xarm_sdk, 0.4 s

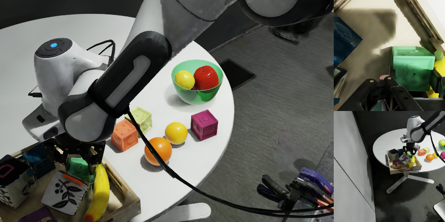R 653 126 55, 0 0 -100, -85 -53 0, 51. Camera 121 525 824, 42 -60 -68, -82 -57 0
arm.set_servo_cartesian([652.6, 126.3, 55.2, -179.9, 0.1, -57.9])
arm.set_gripper_position(487)

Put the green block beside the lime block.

arm.set_servo_cartesian([662.8, 104.3, 136.2, -180.2, 0.0, -59.3])
arm.set_gripper_position(106)
